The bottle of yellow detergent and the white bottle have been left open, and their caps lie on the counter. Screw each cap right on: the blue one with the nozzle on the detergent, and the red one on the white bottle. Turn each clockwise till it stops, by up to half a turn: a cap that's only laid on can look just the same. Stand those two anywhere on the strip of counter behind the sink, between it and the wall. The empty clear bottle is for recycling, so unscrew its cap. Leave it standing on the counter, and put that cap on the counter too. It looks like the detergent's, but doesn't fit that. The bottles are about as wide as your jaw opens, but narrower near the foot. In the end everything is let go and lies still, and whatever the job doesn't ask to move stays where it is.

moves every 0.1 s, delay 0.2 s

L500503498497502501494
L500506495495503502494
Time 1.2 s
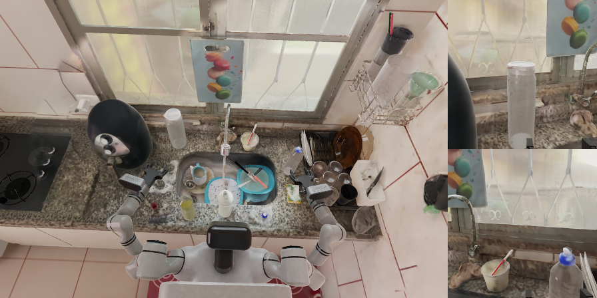C558 R588768393479527594598499522064e587786287 L427768399530527592595500469064e419786295

L499513490489507505490
L499520485483510506493
L497523480479513510495
L497526477477515513500
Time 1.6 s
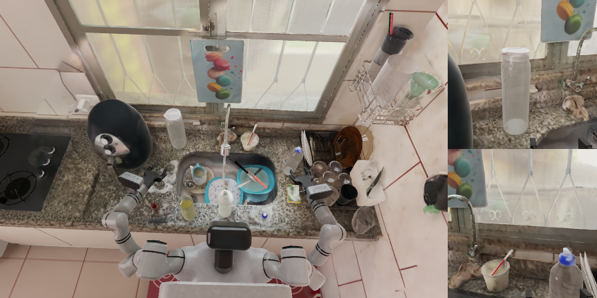C558 R588768393479527594598499522064e587786287 L427773395535539585593499462055e412782297

L494526475477516515500
L493526474478516516500
L491525474479517518500
L490524474479517519500
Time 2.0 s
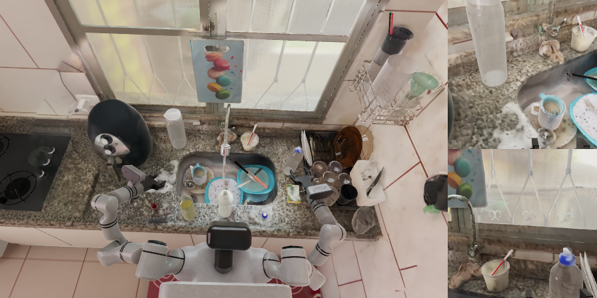C558 R588768393479527594598499522064e587786287 L425785385541571558582499443052e397767305

L488523474480517520500
L486523474482519521500e492464520
L485522476484518522500e494468516
L484521479486516522500
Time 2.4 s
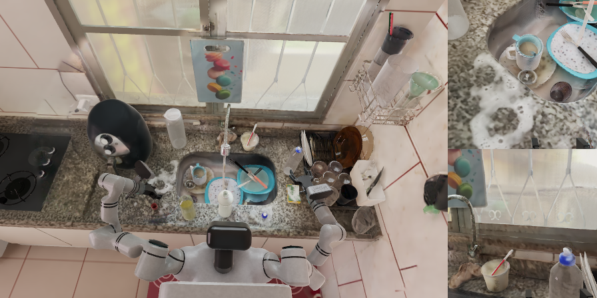C558 R588768393479527594598499522064e587786287 L422797373528593522564499424052e392754315

L488520486491513516500
L492519491494509511500
L497515495497504506500e498492501
L500509499e495489497
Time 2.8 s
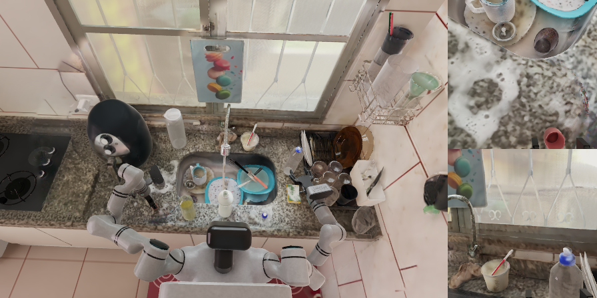C558 R588768393479527594598499522064e587786287 L416806365504600502547500412052e392746321

L498502500
hold
hold
hold
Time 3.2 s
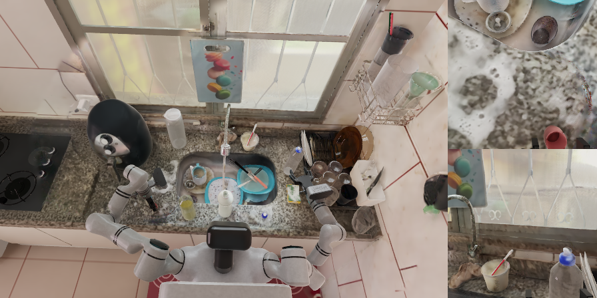C558 R588768393479527594598499522064e587786287 L415809364501600500545500411052e391745321

hold
L500502500
L500504500
L500508500
L500512500
L500513500e499501498
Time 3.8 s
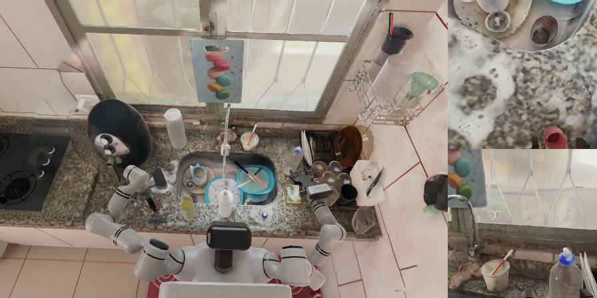C558 R588768393479527594598499522064e587786287 L415811364501600500545500411052e391745321

L500513500e499501498
L500508500500500500493
L500505500500500500493
L500503501500500500486
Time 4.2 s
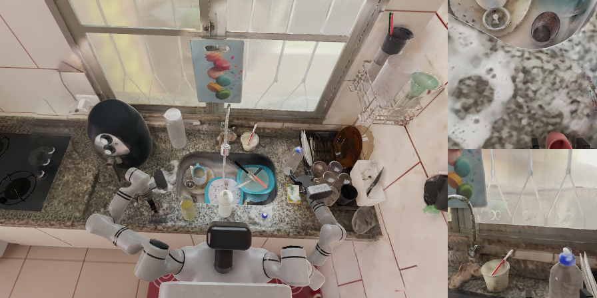C558 R588768393479527594598499522064e587786287 L416815364501600500545500410050e391746320

L499502500500500501486
L499501500500500501486
L500500500500500500486
L500500501500500500486
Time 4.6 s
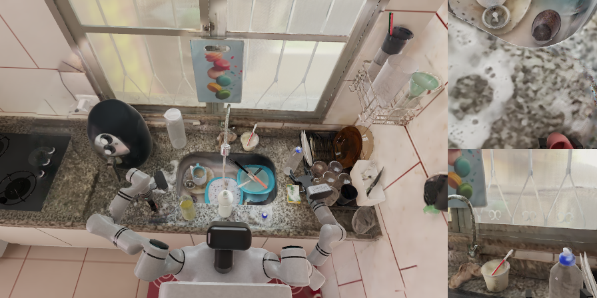C558 R588768393479527594598499522064e587786287 L416816364500600500545500411033e391747320

L500500501500500500486
L500500500500500500493
L500500500500500500493
L500500500500500500493
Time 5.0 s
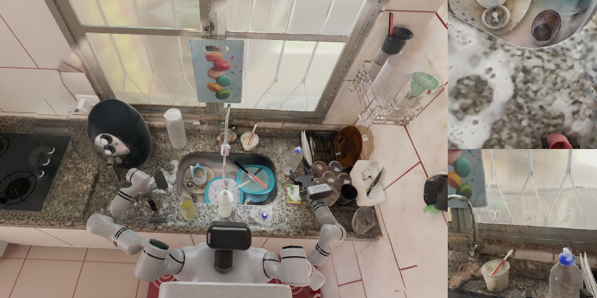C558 R588768393479527594598499522064e587786287 L416816364500600500545500411029e391747320

R494499499501497498495 L501495501
R489497497501493496495 L502490501501500498490
R476494493503485491490 L510476506504501492490
R465492490506479486493 L516465508506501488490
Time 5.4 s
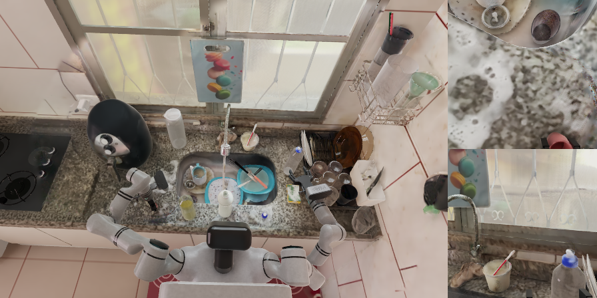C558 R587767393477526594597496525062e588785287 L416815365501600500545500410029e391746320

R456490486508474484495 L526455513510500481490
R451488484510470482500 L533449515512501476490
R448486484513469483500 L536447515512501473490
R449486483515469484500 L538446515513500472490
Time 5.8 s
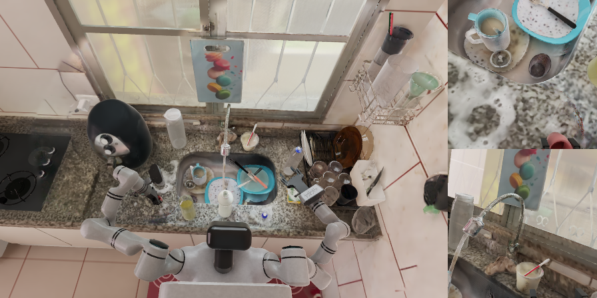C558 R571764388453525585580472553053e593782288 L425799369523597512543500410029e389743316

R450487482516469486500 L541447512513500472490
R451486481517470487500 L543448508513502472490
R451486480519470489500 L547451500513502471490
R451485480520469491500 L550454494512503471490
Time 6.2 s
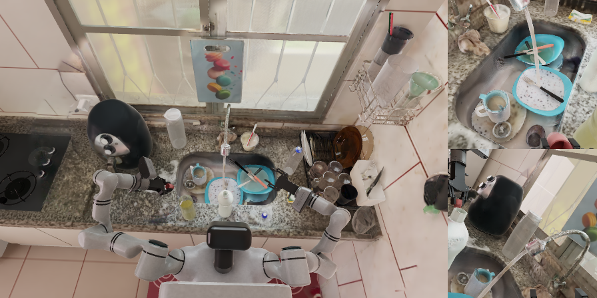C558 R550759381425523562540442571053e597778298 L442776375559576528542501409029e388747311

R453485479520470493500 L553461485511504471490
R454485479521470495500 L555465480512503471490
R455486478522470497500 L555470473511503471490
R455485478522471499500 L555472469510504471490
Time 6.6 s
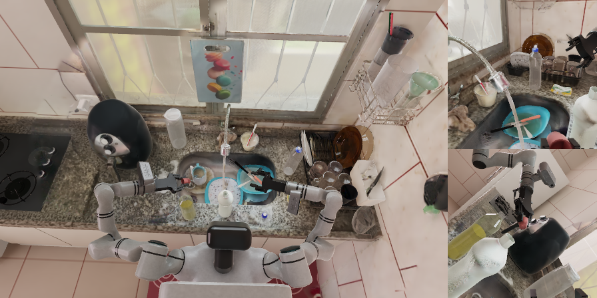C558 R530753373407520530501418558053e596773312 L463758371585539535538501407029e394763306

R455485477522471502500 L549475470508504473490
R456485477522471504500 L542478473507503476490
R462487479518474505500 L528485482504502483490
R467487481516477505500 L517490489502501489490
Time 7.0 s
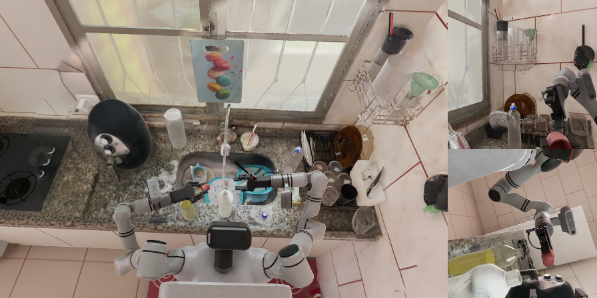C558 R512748364401517495483404522053e587767328 L485747359595500533533501405029e413783295

R477491487511484504500 L507495496501500495490
R486494491506490502500 L502498499e494498492
R494498495502495501500 Le490497493
R498500498
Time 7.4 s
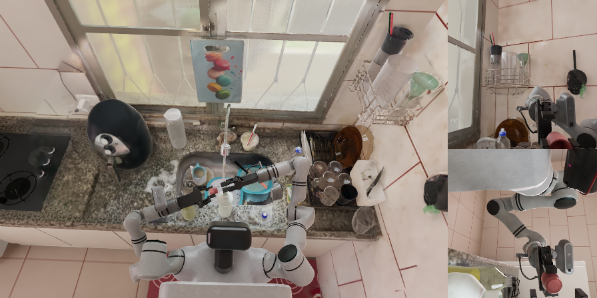C558 R500743358405514471486401497053e578760338 L491744355594486531531500405029e425789290

Re505499499
Re505499499
R501499502
hold
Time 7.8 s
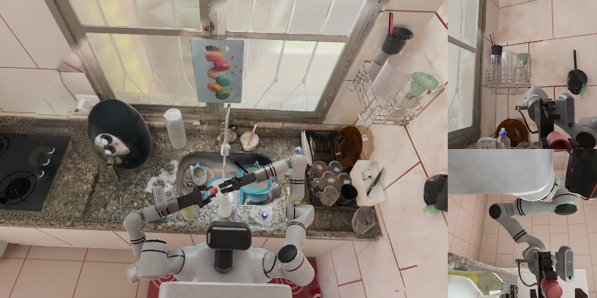C558 R499743357406514468487401496053e577759339 L491744355594486531531500405029e422788289

hold
hold
hold
hold
hold
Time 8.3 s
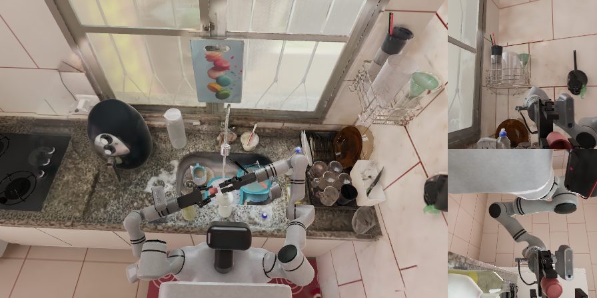C558 R499743357406514469487401496053e578759339 L491744355594486531531500405029e422788289

R498500499
R495500499
R490501497
R486501495
R484502494
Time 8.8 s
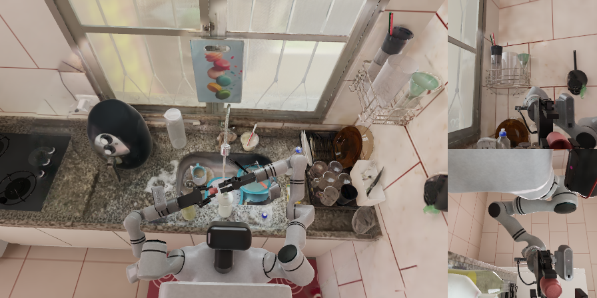C558 R498743357406514469487401496053e577759339 L491744355594486531531500405029e422788289

R484502494
R488502496
R492502497
R496501498500500500493
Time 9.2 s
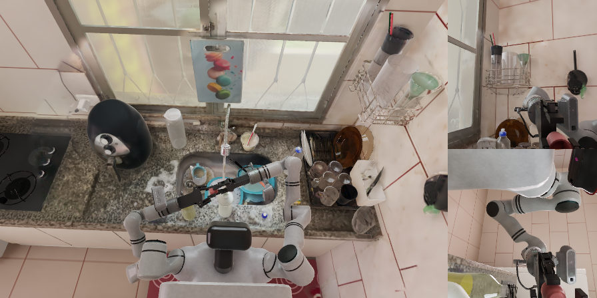C558 R492744355406514469487401496053e575762338 L491744355594486531531500405029e422788289

R498500499500500500493
R499500500500500500486
R500501500500500500486
R500501500500500500486
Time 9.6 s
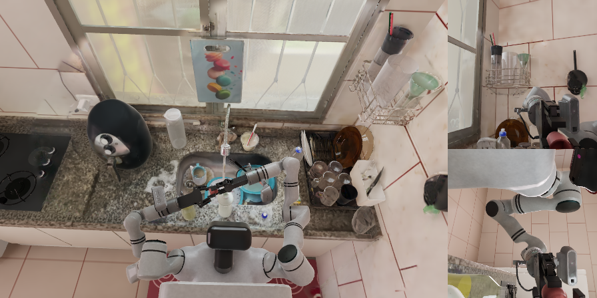C558 R491744355406514469487401496045e574762338 L491744355594486531531500405029e422788289

R499501500500500500486
R500500499500500500486
R500499499500500500486
R500500500500500500493
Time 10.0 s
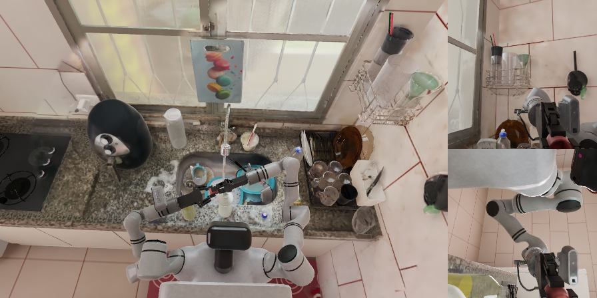C558 R491744355406514469487401496029e574762338 L491744355594485531531500405029e422788289

R500500500500500500493
R500499500500500500493
hold
hold
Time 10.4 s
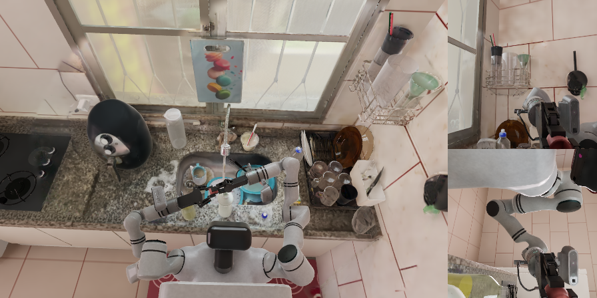C558 R491744355406514469487401496029e574762338 L491744355594485531531500405029e422788289

hold
R500500500500500500486 L500501500500500500535
L500501500500500500535
L500499500500500500525
L500498500500500500507
hold
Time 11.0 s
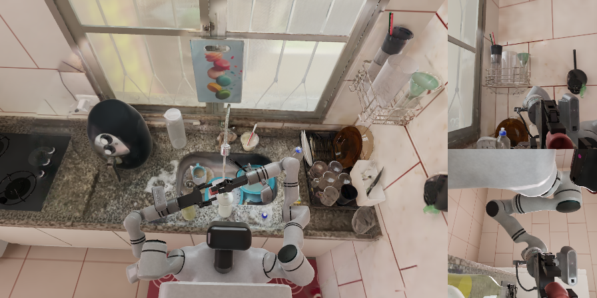C558 R491744355406514469487401496029e574762338 L491744355594486531531500405059e422788289

hold
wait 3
R502500501500500499490 L496501498
R504500502 L492502497
R508501503500501492490 L488511491499498501500
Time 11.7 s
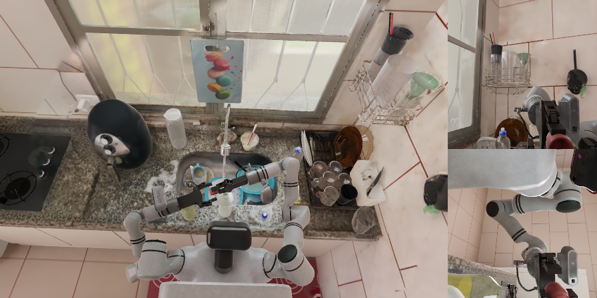C558 R491744355406514469487401496029e574762338 L491744355594486531531500405063e422788288

R511502503501501486490 L487518485499497502500e499496466
R511504503503501478490 L493532478498494503500e512495449
R511506504502502472490 L498544474496492505500
R511504505504504471490 L503553478495490506500
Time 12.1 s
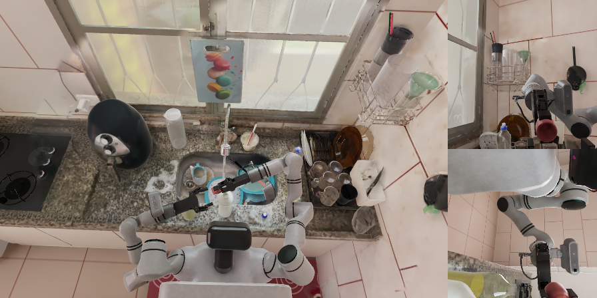C558 R494745356409528470472404497029e576755341 L487749350593488534534502406063e424787279

R510505505504505470490 L506558483494488507500
R510505504504505469490 L506561491492487509500e546481456
R510504504505505470490e484440504 L505562499492487510500e536477464
R510503504506506471490e479442499 L501565505491486511500
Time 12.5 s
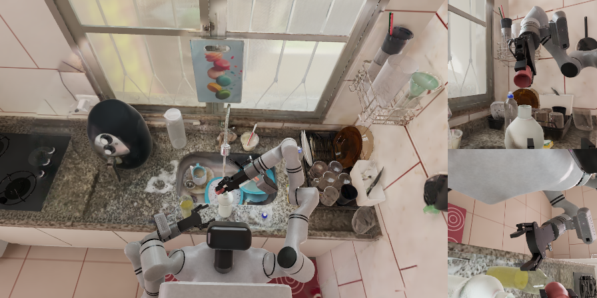C558 R498748357428565476434425498029e575734347 L489772341588500547547502412063e441783259

R510501504506507471490 L499565509490485511500
R508504503507507471490 L497558510490487509500e514483483
R506506502508507471490 L496551508490489508500e507487488
R503508501507506474490e457468485 L497536505493493506500
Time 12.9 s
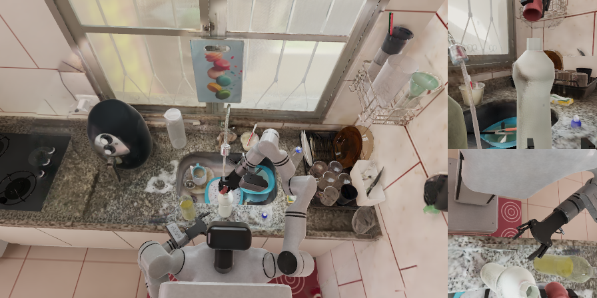C558 R502750359461591487408461503029e564712347 L490798344576520561562501422063e453775248

R501508499506506477490e460475483 L498522503496495504500
R499504499505504486490 L500510502499498501500e491495493
R499503498503502491490 L500503500e481496492
R502502500501502495490 L500501498
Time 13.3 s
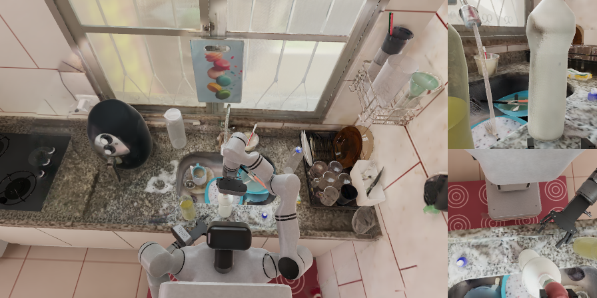C558 R504753360494600498401494510029e548700342 L489811346568530567570500428063e455772245

R500501499
hold
hold
hold
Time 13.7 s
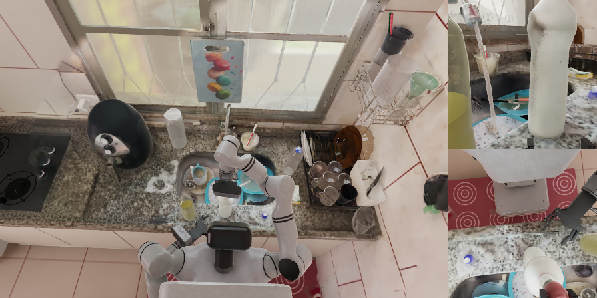C558 R503754360500600500401500512029e543699341 L489811346568530566570500428063e450772244

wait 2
L504501503
L507502507
L513503514e491506504
L519503519e488509507
L520504519
L519504520
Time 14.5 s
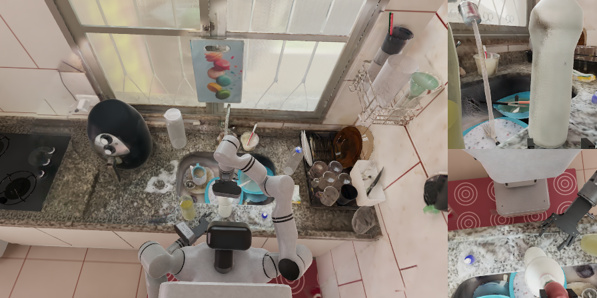C558 R504754360500600500401500512029e543699341 L494812350568530566570499428063e449774246

L517502519e494511513
L515501516e488510511
L512503512
L511503511
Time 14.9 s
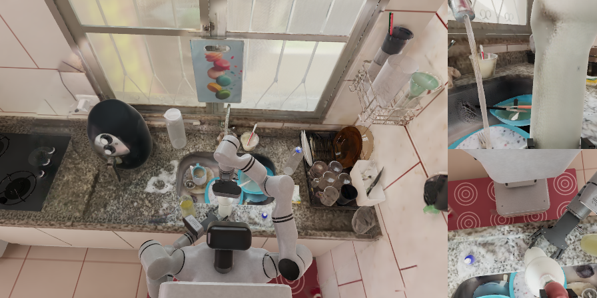C558 R504754360500600500401500512029e543699341 L501813358568530567570499429063e448779251

L507502508e488505507
L504501505e482504505
L502501502500500502481
L501501501500500501481
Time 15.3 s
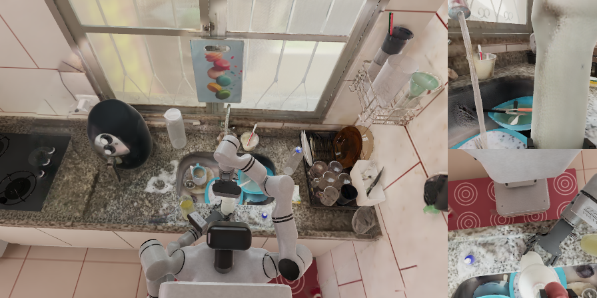C558 R504754360500600500401500512029e543699341 L505814361568530566570499429063e445781254

L500501501500500501483e488501502
L500501501500500500483e487501502
L499502499501501502483
L499501499
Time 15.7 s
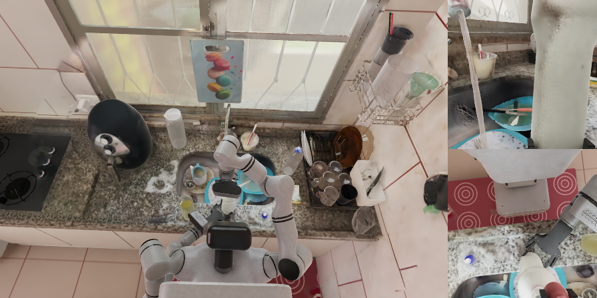C558 R504754360500600500401500512029e543699341 L506814362568530567570499429062e442782255

hold
hold
hold
R503501502
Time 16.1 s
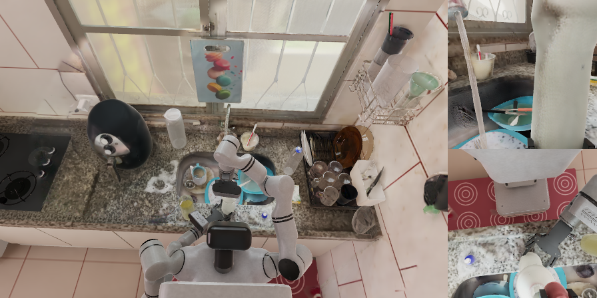C558 R504754360500600500401500512029e544699341 L506814362568531566570500428062e441782255

R506501504
R511503508
R513505510
R509510508e515499503
R504514504e515499503
R500514501500502501490
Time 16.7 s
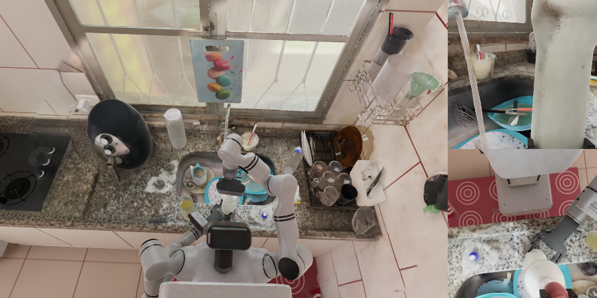C558 R508756363501600500401501512029e547700342 L506814362568531566570500428062e440782255

R500515501500504501490
R500512500500519501490
R500508500500534500490
R501505500500545500490
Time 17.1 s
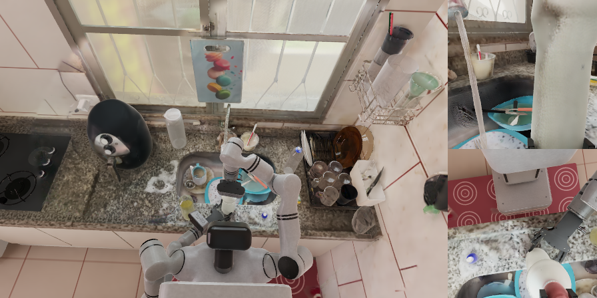C558 R508762363500600500402500522029e551701343 L506814362568531566570500428062e440782255

R501504500500553500490e504494498
R501504500499555500490e503493497
R502504500499555500490
R501503499499554500490
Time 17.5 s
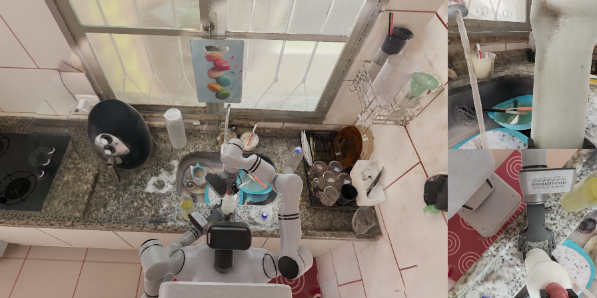C558 R508763363499600500443499582029e552700343 L506814362568531566570500428062e440782255

R501502499500554499490
R501501499500555499490
R501502499500554500490
R501502499500554500490
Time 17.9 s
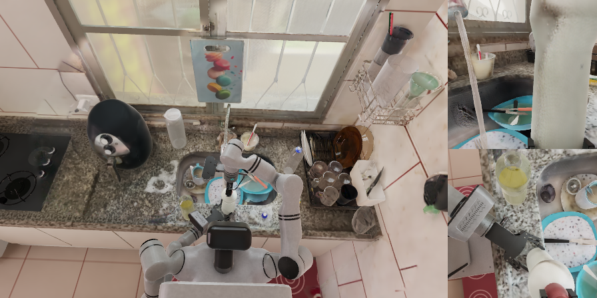C558 R508764363500600500526500597029e553699342 L506814362568531566570500428062e440782255

R501502499500554500490
R500502499499555500490
R500502499499554500490
R500501499500553500490
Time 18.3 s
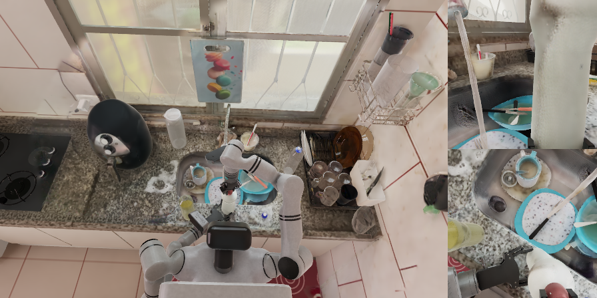C558 R508764363500600500590500543029e553697341 L506814362568531566570500428062e440782255

R500501499500551500490
R500500500500535500490e501502501
R500500500500521500490e501504502
R500501501500511501490
